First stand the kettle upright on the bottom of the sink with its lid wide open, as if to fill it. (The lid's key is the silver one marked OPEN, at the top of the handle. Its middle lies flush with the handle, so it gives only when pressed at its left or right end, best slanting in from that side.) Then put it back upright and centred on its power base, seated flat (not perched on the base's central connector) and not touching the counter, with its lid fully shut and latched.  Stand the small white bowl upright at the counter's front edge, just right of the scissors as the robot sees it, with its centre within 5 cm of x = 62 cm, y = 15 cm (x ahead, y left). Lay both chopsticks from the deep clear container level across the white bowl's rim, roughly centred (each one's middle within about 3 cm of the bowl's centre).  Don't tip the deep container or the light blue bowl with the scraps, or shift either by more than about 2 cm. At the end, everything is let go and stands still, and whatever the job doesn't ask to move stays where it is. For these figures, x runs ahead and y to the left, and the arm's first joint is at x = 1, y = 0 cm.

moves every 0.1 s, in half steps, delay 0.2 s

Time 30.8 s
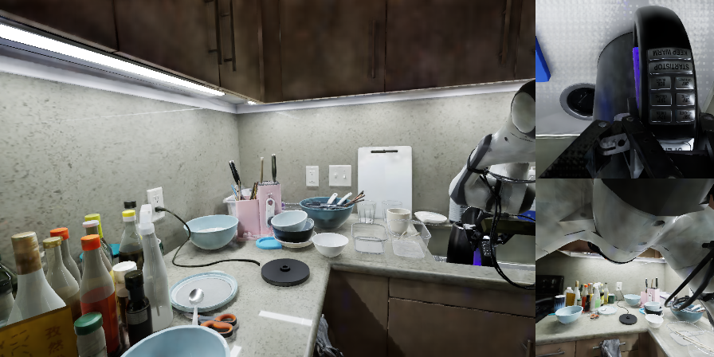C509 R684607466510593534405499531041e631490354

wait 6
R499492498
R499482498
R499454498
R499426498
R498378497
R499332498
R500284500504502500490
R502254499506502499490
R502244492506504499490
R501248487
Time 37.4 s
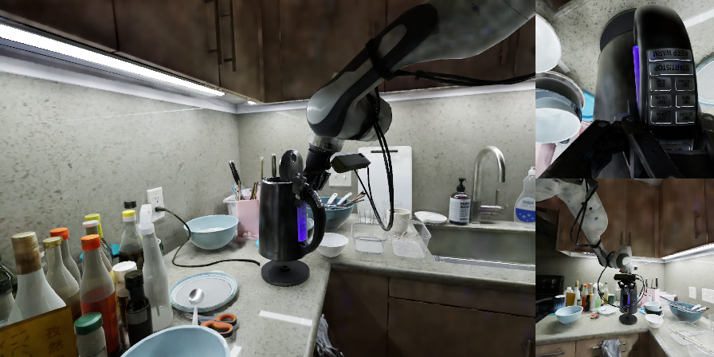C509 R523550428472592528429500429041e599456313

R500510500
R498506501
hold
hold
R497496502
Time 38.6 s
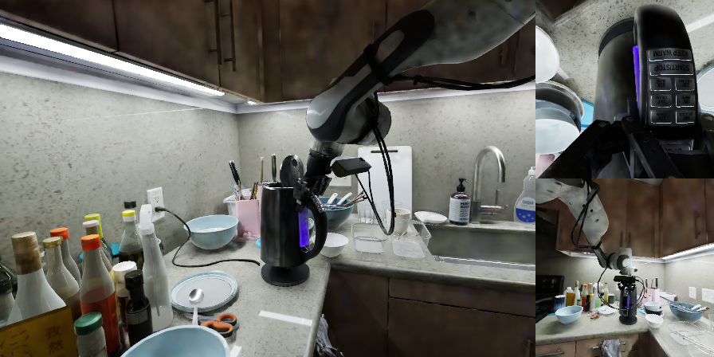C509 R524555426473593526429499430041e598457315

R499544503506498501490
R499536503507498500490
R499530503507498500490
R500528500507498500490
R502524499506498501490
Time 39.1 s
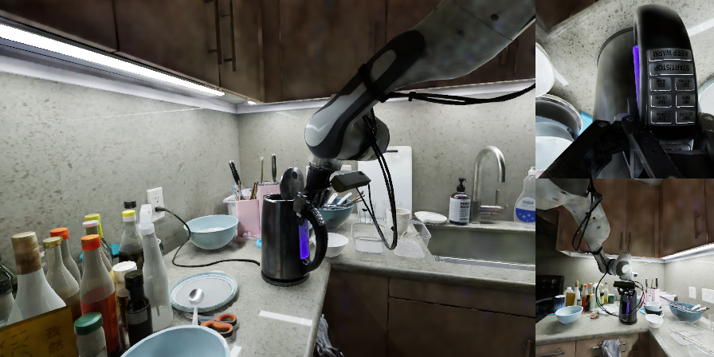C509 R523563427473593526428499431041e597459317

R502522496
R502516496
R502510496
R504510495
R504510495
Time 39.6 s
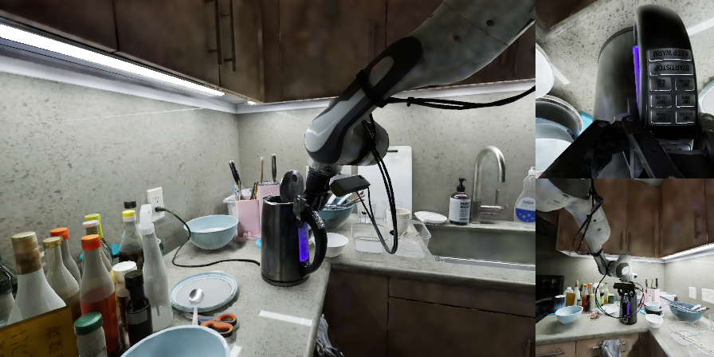C509 R523565427473593527428499431041e596460318

R504510495
R503508493
R505508492
R506508494
R504508495
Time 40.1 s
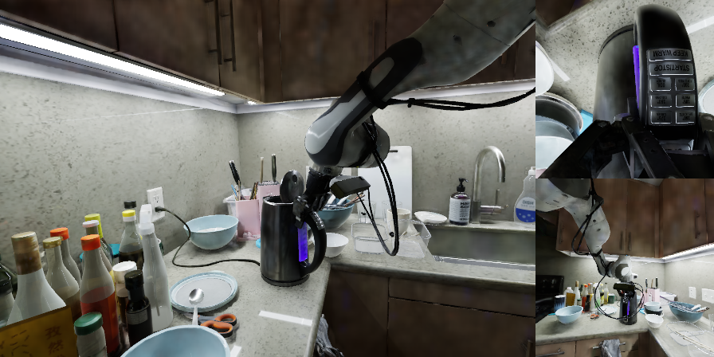C509 R523565427472592528428500430041e596459318

R504508495
R504508495
R505508497
R503508498
R503508498499500498523
R505506497499500498523
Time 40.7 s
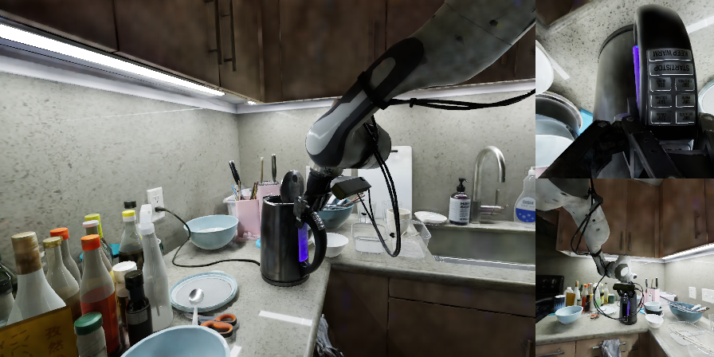C509 R523565427472591529429500430041e596459318

R505506497499500498523
R504506495498500497517
R504506495498500497508
R502504496
R506494494
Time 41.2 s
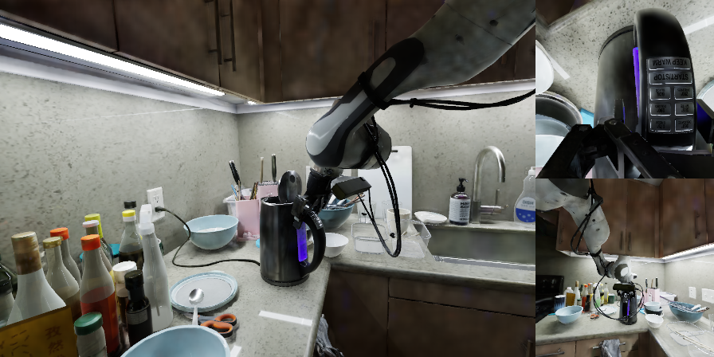C509 R523565427472591529429500430064e596459317

R509482492
R517452482
R525426472
R526384470496498498494
R525354468496498498494
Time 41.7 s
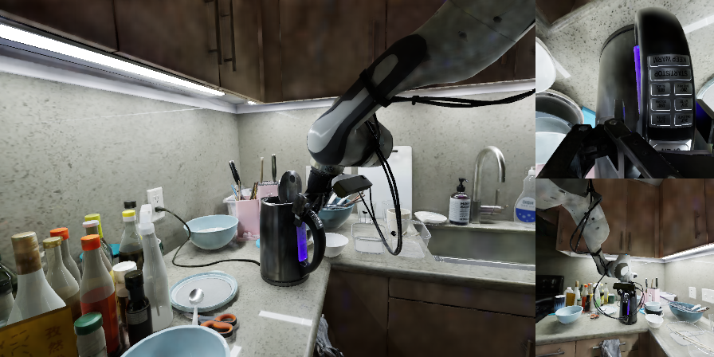C509 R524561427471591530429500430064e598458315

R508350486495498496485
R490356506497498495491
R461400539497500495485
R439442564497502495493
R423492584495504496489
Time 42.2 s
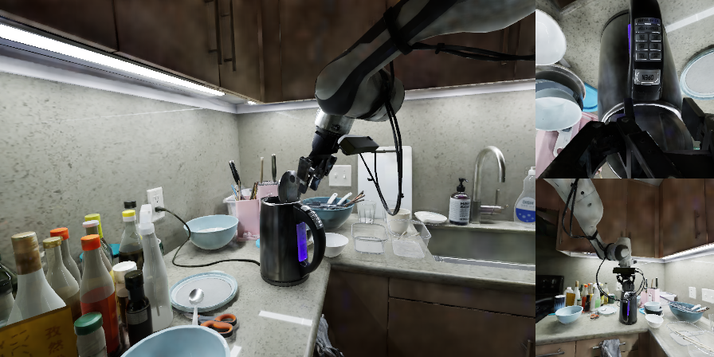C509 R525534424470591529431500428048e602454308

R411528596494504494495
R413558595494504494500
R417572590495504496500
R432572573495504496500
R447564559495504496500
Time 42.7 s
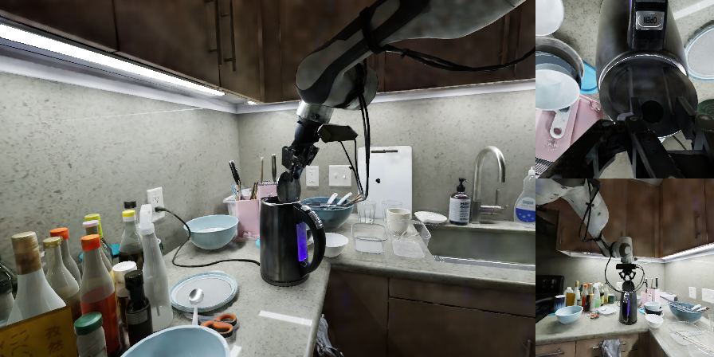C509 R514535435471591529431500428036e597459316

R459552544498504497500
R469544533
R478538525
R482536521
R484528520
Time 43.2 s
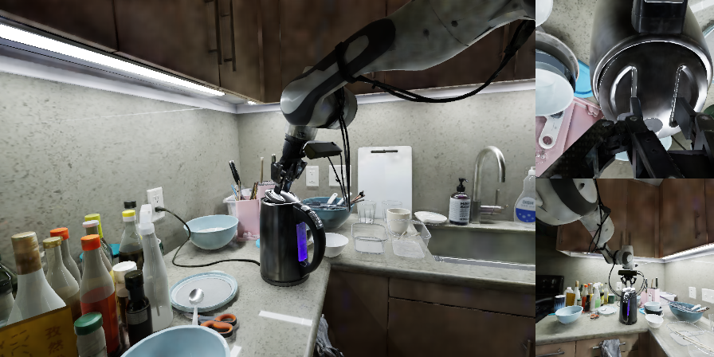C509 R509544441472592527431500428036e591465325

R483522518
R485516517
R485514517
R485514517
R485514517
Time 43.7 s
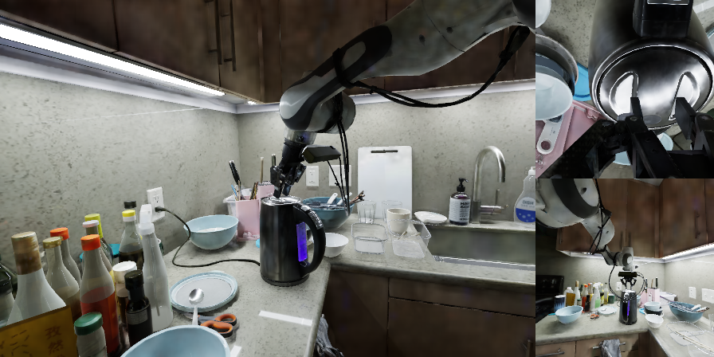C509 R508546441472592527431500428036e590467326

R485514514
R489514512
R493512507
R497512502
R499512498
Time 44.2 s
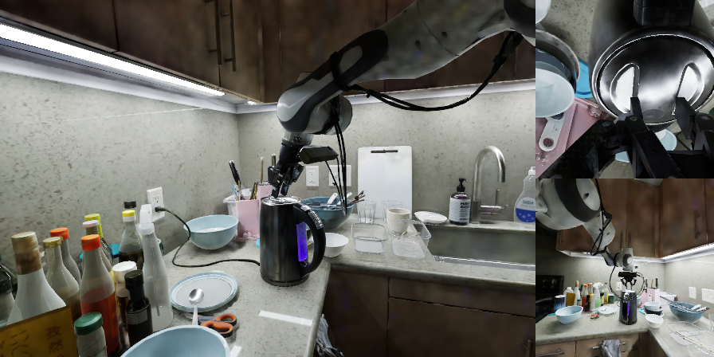C509 R507546443472592528430501429037e589468327

R502512496
R504512495
R504512495
R504512495
R506502494
R506492491
R521470492496504500500
R537450491492508503500
R572448502485520507500
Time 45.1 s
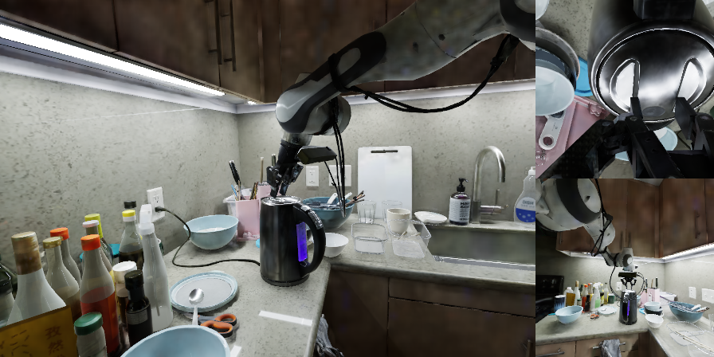C509 R506546444472592529429501429037e590468328

R606450511478532509500
R640458521472544515500
R661468527465552520500
R668478527463556523500
R669484524461558524500
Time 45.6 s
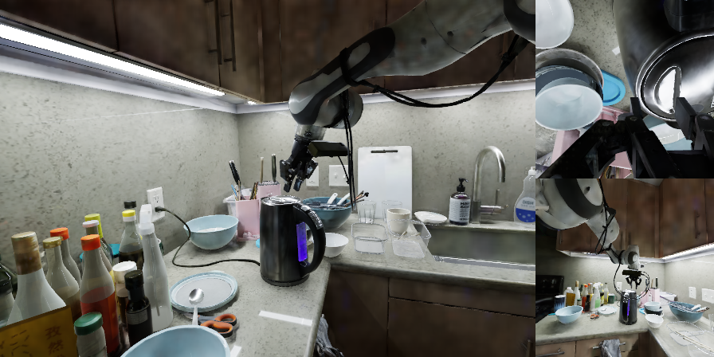C509 R523543451473593525416490446037e594467329

R659502524461558524500
R649516523464558525500
R631546522465556524500
R618570523467554526500
R599596518470548524505
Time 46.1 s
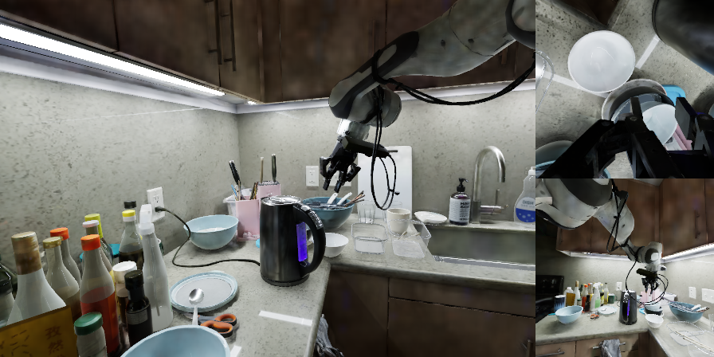C509 R555548459470594516405472486037e602468334

R583610516473542521505
R561602511478534518507
R544586510485528517500
R525552510491520513500
R514524510497514511500
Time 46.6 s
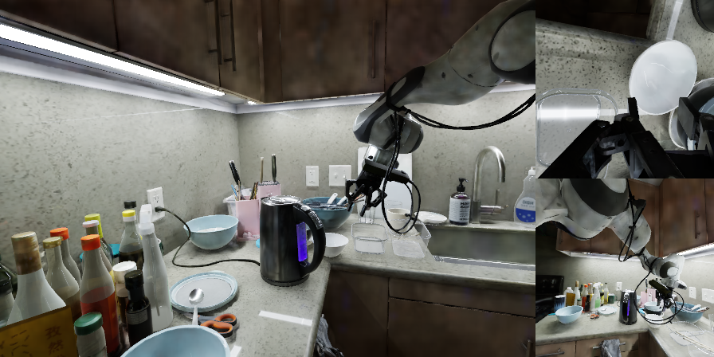C509 R573572462465593509408464516044e606475342

R504494510501510509500
R498476508501506509500
R497468507503504508500
R496468505503504508500
R498470504503502508500
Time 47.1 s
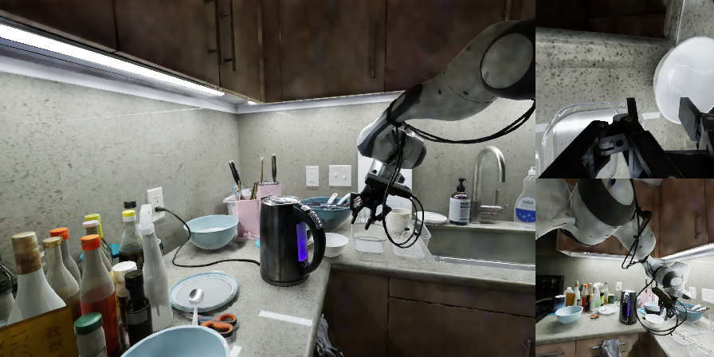C509 R575579463464593508410463522044e607479345

R497470502503502508500
R498474501501502506500
R501478497
R502484492
R501490490
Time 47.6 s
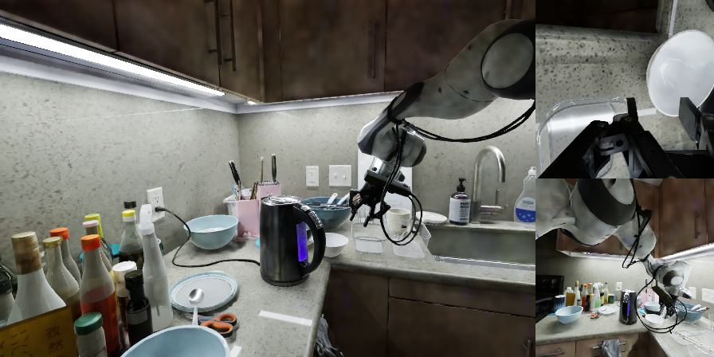C509 R574577465462592510411460523044e607478345

R500496488
R501502487
R501504487
R501504490
R501502494
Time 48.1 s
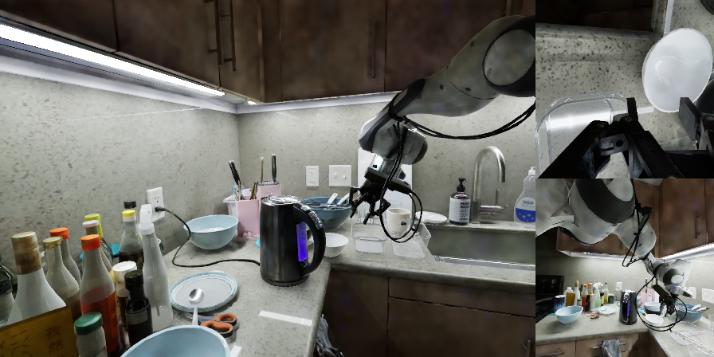C509 R574575464461592510411460523044e607478345

hold
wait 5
R494510501
R488522503
R475550509
R460578515
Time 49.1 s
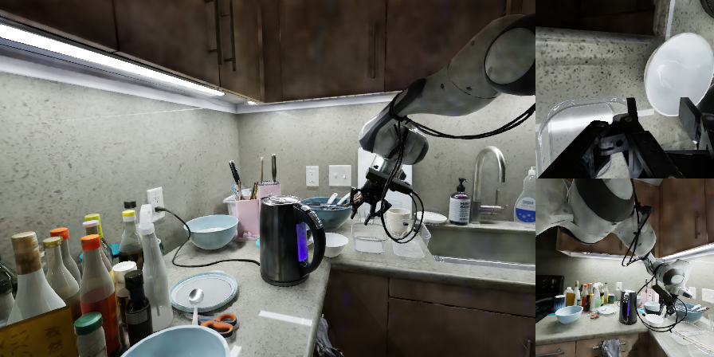C509 R574576463461592509411460523044e607478345

R454598524
R450610534
R458600538506502499500
R464582541507502500500
R472562541507502500500
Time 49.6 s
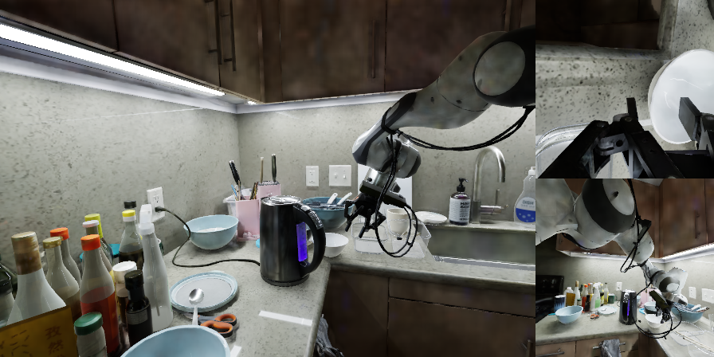C509 R568589461461592506411461523044e605482348

R477546543507502500500
R482530539507502500500
R486520537507502500500
R489514535507502500500
R490512532507502500500
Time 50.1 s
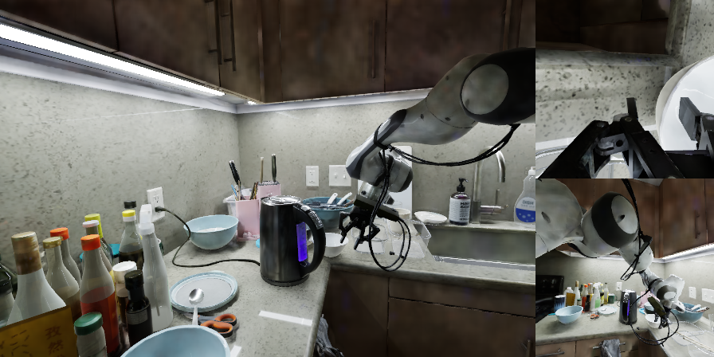C509 R565596462461592506411461523044e603487351

R491514531507502500460
R490514530507504500460
R493516526507502500460
R494512518504502500469
R497506511503502501479
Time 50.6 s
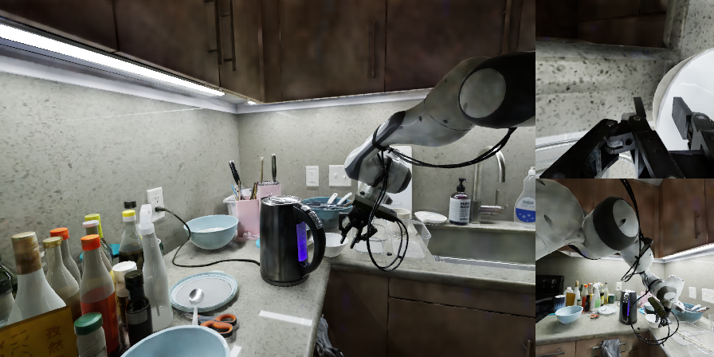C509 R564597465461592508411460522022e603489352

R500500504500502500488
R502498499500500500495
R503498498499500498495
R503498498499500498495
R503498498
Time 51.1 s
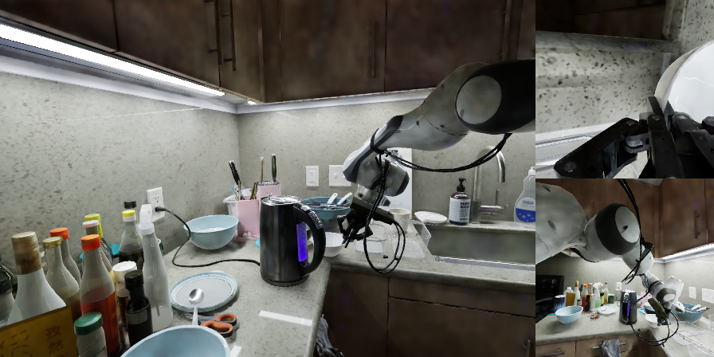C509 R563598467461592510411460522005e602491353

R503498498
R503498498
R503498498
R502498496
R503498498
R503498498
R502498496
R502500496
R502500496
R502500496
R502500496
R501500497
R501500497
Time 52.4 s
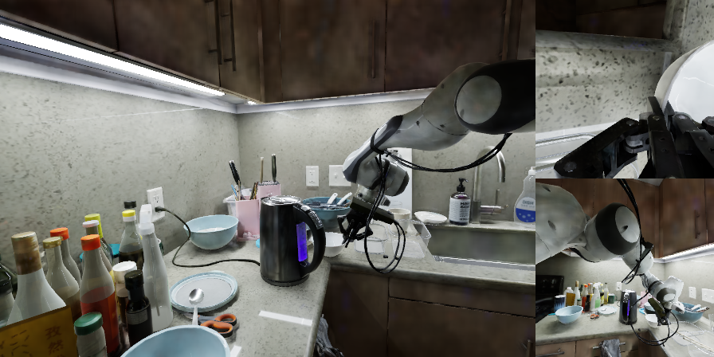C509 R563598467461592509411460522005e602490352

R500500496
R500500496
R500500496
R500500496
R500500496
R500500496
R500500496
R500500496
R500500496
R500500496
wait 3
R501488497
R501476497
R503446493
R505416492
R516408469
R528412443
R548438399
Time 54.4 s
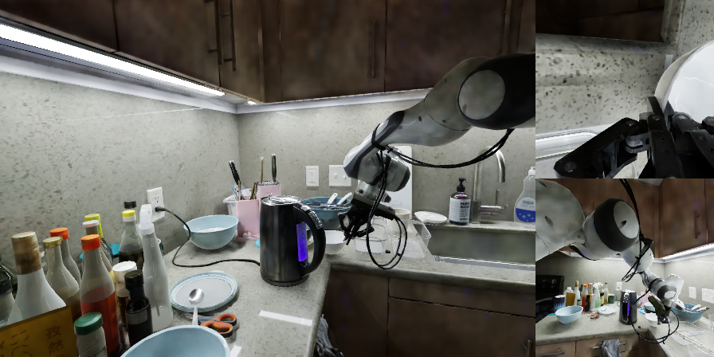C509 R565592465462592508411461522005e603486349

R563462364
R576476342
R580480334508500505495
R576480327510502505495
R572476325512502504495
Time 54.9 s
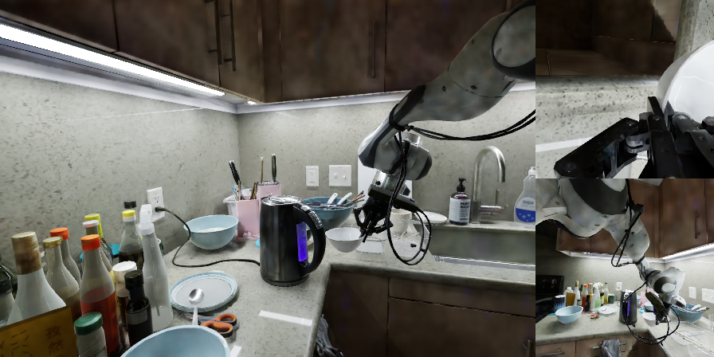C509 R576587444463593504410463524005e607470336

R550474323512502504495
R528472322514502503495
R494472324514502503495
R468472329515502502495
R435472340515502502495
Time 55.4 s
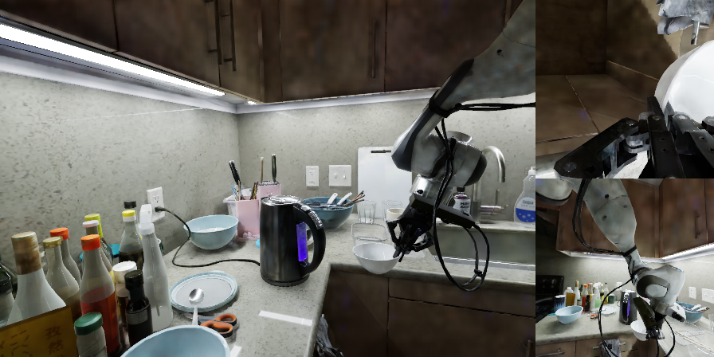C509 R585588410461592503411462525005e612456316

R413470354517502501495
R389470379516502499495
R372470401516504499495
R353474434514506500495
R341478460513506501495
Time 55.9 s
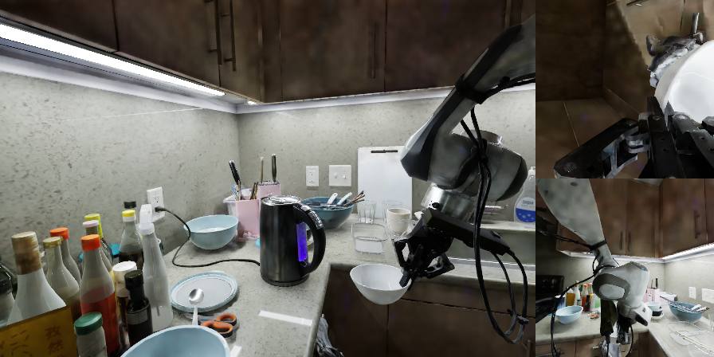C509 R568587379461592503410462522005e612449296

R331484497513508501495
R324490528511508503495
R317498558509508504495
R313506579508508505495
R332518586507506503495
